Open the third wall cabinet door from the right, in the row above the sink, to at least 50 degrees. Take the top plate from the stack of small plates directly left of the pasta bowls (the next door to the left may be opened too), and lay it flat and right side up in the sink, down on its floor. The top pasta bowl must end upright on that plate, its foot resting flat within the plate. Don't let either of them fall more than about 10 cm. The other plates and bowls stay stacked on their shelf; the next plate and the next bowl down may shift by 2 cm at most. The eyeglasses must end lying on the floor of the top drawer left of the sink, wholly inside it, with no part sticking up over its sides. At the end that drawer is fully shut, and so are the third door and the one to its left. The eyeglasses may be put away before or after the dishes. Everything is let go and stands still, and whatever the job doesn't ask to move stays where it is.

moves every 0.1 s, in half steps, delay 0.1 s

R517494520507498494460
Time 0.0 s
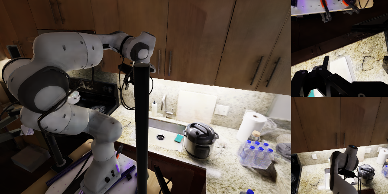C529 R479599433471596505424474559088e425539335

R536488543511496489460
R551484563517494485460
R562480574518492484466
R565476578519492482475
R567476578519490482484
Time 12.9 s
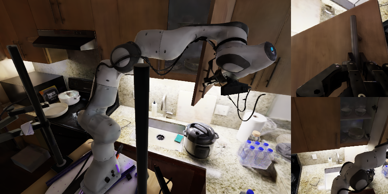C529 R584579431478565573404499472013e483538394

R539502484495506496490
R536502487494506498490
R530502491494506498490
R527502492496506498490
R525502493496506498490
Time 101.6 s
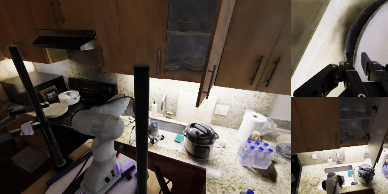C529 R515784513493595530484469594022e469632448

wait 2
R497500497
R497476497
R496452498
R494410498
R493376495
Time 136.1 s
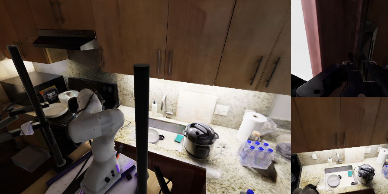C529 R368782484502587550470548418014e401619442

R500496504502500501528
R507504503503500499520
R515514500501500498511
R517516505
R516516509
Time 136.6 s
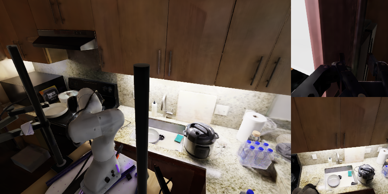C529 R366779484501587549470547417042e401617442

R514514508
R511514509
R507512509
R504510510
R500506511
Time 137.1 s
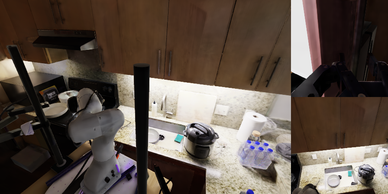C529 R368781484502587549470548417042e401618442

R497506512
R497504512
R496504509
R494482493
R493462480
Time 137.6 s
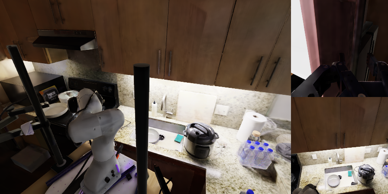C529 R368781485502586550470548418042e401617443

R500434480488502493500
R505408483477506488500
R514386488464508483500
R519372495457508479500
R528386505457506479500
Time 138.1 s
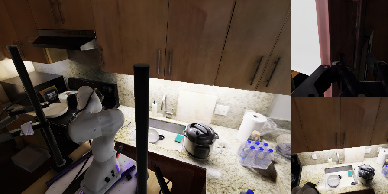C529 R368772486510592539467540414042e402610444

R529412504466504483500
R536428507461504484500
R537454500459504485500
R530472500454502485500
R515496489463500491500
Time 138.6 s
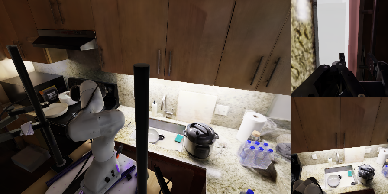C529 R375762493523595522467529410042e408602447

R498516484473498497500
R485534474482498501500
R477542466487498501500
R474538469488498502500
R475524476490498502500
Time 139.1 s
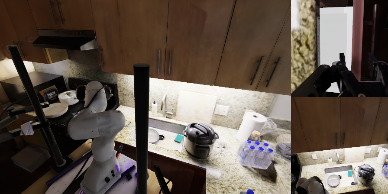C529 R378766492527596511467520408042e415605450

R475516483492498503500
R477512484492498503500
R476512481493498501500
R476514481493498501500
R476514479493498501500
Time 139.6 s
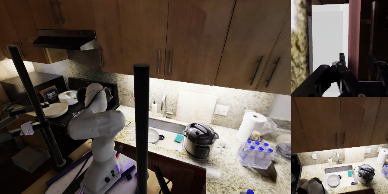C529 R378770492527596510467519408042e415609450

R477508482495498502500
R477504482495496502500
R478498484495496502500
R478496486495496502500
R478496486495498502500
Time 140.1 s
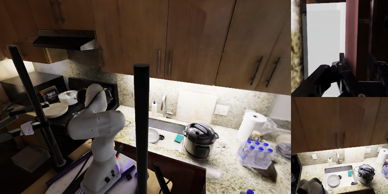C529 R378771491527596510467519408042e414611450

R478496486495498502500
R482496486495498502500
R484496487
R484496487
R485496489
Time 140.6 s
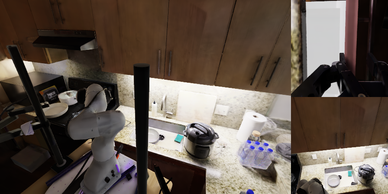C529 R377771491526596509468517407042e414611450

R487498490
R489498491
R492498492
R498498495
hold
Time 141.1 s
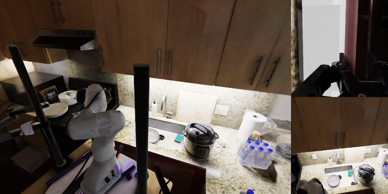C529 R375771490526596508468517407042e414611450

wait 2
R498500488
R498500480497500503500
R494500467494500504500
R490502457492502503500
R485500439486502507500
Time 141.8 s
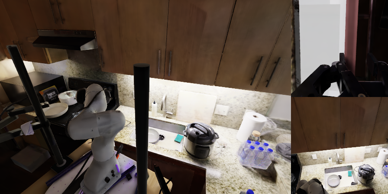C529 R374771488525596507468515407042e414611450

R481500427479504508500
R480498420474504511500
R483498423472504510500
R489498434474504511500
R495498450480502507500
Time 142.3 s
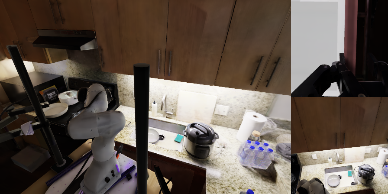C529 R369771477521598496466503406042e416610450

R500500459482502506500
R501500466485502505500
R504500469486502503500
R504502471487502501500
R505502472487502501500
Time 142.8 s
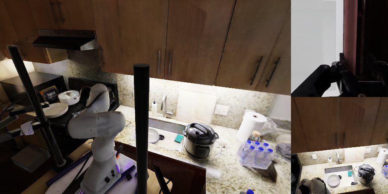C529 R367770470516598487466493406042e419611452

R505502472487502501500
R505502472488502502500
R507502479491502501500e512504503
R509504484493502501500
R512504488494502499500
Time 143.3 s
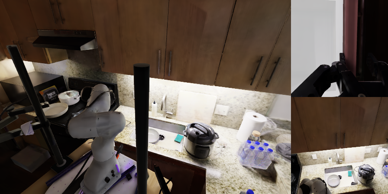C529 R365770467515597483466489407042e420612452

R513504490
R512504492
R512504492
R512504492
R514504493
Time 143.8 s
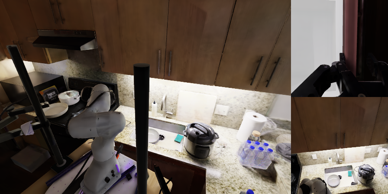C529 R365770467514597482465488407042e421612452

R514504493
R511504494
R508502497
hold
hold
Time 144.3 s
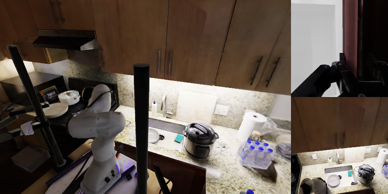C529 R367770466515597480465486408042e422611453

hold
R498478510502500501500
R496458520504498502500
R499418523
R502380527
R526360546506488502500
R555354565507480505500
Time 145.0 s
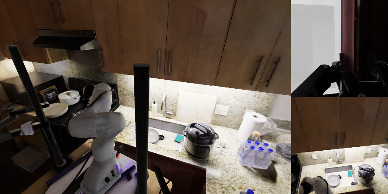C529 R366761467513597479466485407042e426605453

R576382576507476505500
R586412578506474507500
R585436575506472507500
R556458557507478505500
R550462560507478505500
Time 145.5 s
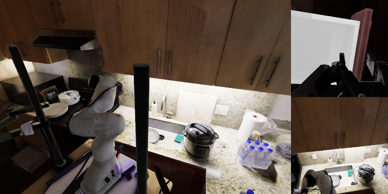C529 R379747478512597481479484404042e436592454

R548462566508474506500
R558458579509470508500
R548462570510478507500
R554462573510478507500e531468494
R557464576511474505500e531470494
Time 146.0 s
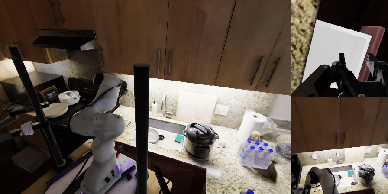C529 R390743486510598482494483402042e445589454

R563462583510470507500
R548468572511478505500
R551470578511478505500
R554472584513474505500
R562472594512470507500
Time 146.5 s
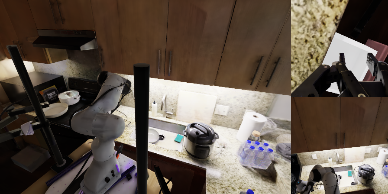C529 R400740494509598484510483402042e452587453

R549474584513478505500
R552476587513478505500
R555478591513474505500
R561480597515470506500
R547484585513478505500
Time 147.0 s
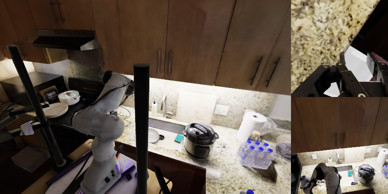C529 R411738504507599488525486404042e459587452

R550488586513478505500
R553494590513476505500
R560498599513472505500
R548500586511478505500
R552502587511478505500
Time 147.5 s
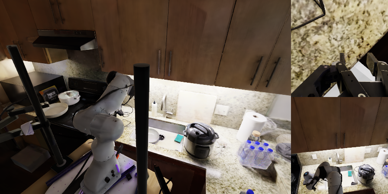C529 R421736512505599491538489408042e464588451

R555506591511476505500e519536502
R563506598513472505500e519542502
R548504586512480503500
R553506585511480505500
R551508585511478505500
